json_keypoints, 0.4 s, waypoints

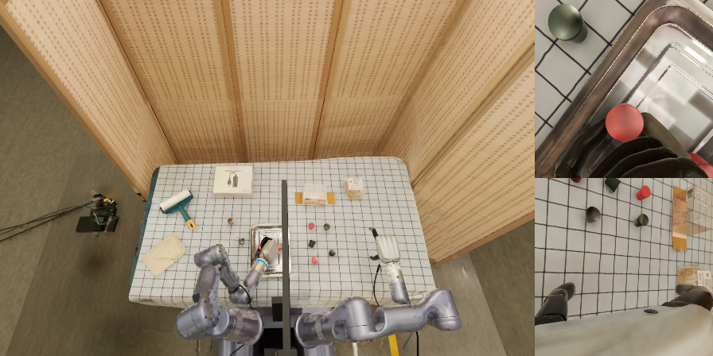R 333 -389 176, 42 37 -83, 88 4 47, 104, tips -7 68 140, -12 157 139, -25 79 102, -36 78 79, -53 79 71. L 350 79 30, 15 24 -96, 65 -75 -9, 23, tips 32 94 112, 60 115 132, 54 76 86, 61 79 67, 72 81 52. Camera -83 13 1416, 50 3 -86, 3 -100 -2
{"right": {"points": [283.0, -433.6, 274.9, 278.8, -391.4, 146.7, 388.2, -386.1, 204.8], "thumb": [-6.7, 67.9, 140.4], "index": [-12.4, 157.4, 139.1], "middle": [-25.4, 78.7, 102.4], "ring": [-36.2, 78.3, 78.6], "little": [-52.7, 78.6, 71.1]}, "left": {"points": [332.9, 50.1, 145.1, 364.4, 62.6, 28.0, 336.4, 94.9, 31.8], "thumb": [31.7, 94.1, 111.7], "index": [60.4, 115.4, 132.4], "middle": [53.6, 76.4, 85.7], "ring": [60.8, 79.2, 67.3], "little": [71.5, 81.3, 51.8]}}

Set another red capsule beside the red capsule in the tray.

{"left": {"points": [332.7, 51.0, 136.3, 366.4, 59.8, 18.5, 332.1, 98.8, 23.1], "thumb": [31.8, 94.0, 111.8]}}
